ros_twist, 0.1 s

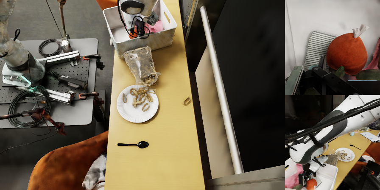R 569 296 82, -24 21 -95, -28 92 27, 88. Camera 618 -590 956, 0 46 -89, 100 0 0

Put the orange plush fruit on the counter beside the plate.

twist: {linear: {x: -0.009, y: 0.003, z: -0.020}, angular: {x: -0.03, y: -0.01, z: 0.00}}
gripper: {position: 0.088}
